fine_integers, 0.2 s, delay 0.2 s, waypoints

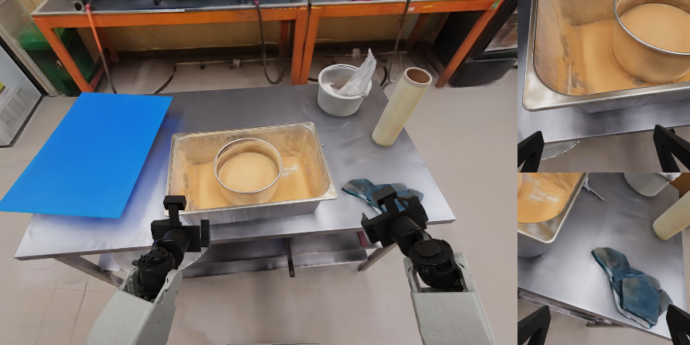R 456 -250 241, 81 0 -58, 29 -86 41, 89. L 438 248 205, 77 0 -64, -1 -100 -1, 89. Base. Head 0 56. Camera 161 59 827, 57 0 -82, 0 -100 -1
45582,-24950,24108,25073,6781,12877,8909,43785,24800,20496,-28444,163,-13236,8886,0,0,0,0,9694

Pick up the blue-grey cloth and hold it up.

45581,-24958,24037,25060,6780,12900,8899,43785,24800,20471,-28444,163,-13232,8886,1918,-359,-90,0,9695
